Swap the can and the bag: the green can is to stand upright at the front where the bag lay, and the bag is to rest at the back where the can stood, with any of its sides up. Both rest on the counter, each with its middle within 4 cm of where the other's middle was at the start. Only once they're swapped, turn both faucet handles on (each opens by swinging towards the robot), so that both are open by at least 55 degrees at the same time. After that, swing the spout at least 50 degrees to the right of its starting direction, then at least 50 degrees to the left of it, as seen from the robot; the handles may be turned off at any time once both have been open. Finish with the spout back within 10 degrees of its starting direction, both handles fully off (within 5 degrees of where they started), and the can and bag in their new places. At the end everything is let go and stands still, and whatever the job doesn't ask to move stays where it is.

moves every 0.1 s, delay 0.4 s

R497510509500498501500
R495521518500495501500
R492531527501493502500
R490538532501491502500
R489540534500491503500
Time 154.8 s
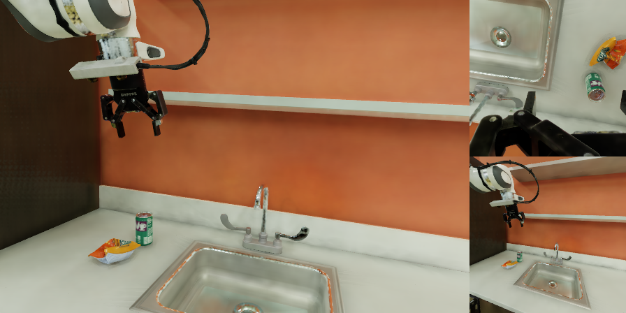C509 R446520418515597517402513515084e418434290

R489539535500491503500
R488537536501491504500
R489534538501491504500
R489534539501490504500
R489534540501490504500
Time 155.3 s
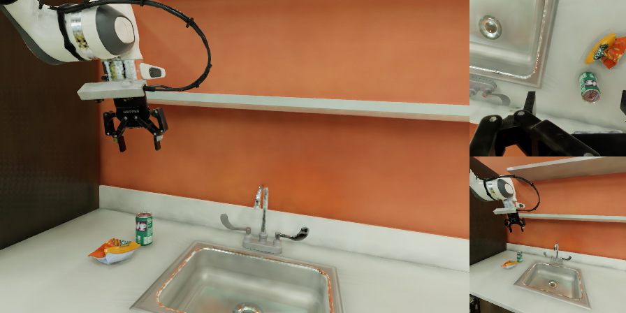C509 R444531426513597518401512507084e420434300

R489534540501491504500
R489535540501491504500
R489535541501491504500
R489535540501491503500
R489535541501491503500
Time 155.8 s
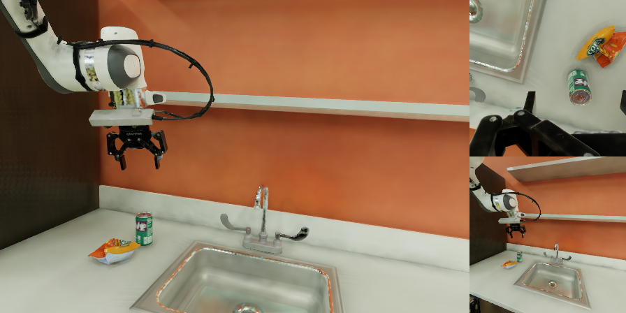C509 R441545436508598520400509497084e423435314

R488536542501491503500
R488535541501491504500
R488536542502491504500
R489536542502490504500
R490536542502491504500
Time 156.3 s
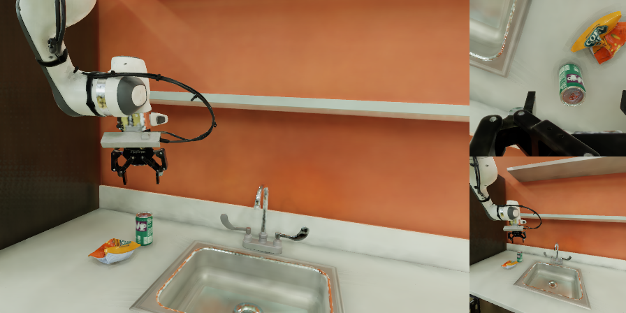C509 R438559447504598521401506487084e426440330

R491534540501491504500
R493530538502492503500
R494525534502494503500
R495520530502495503500
R496516525502496503500
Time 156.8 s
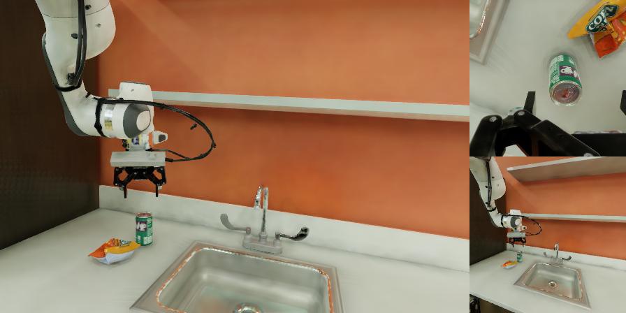C509 R434572458498598521403504476084e428448345

R497510520502497503500
R498507517502497503500
R498505515501497502500
R498505515501497502500
R498505514501497502500
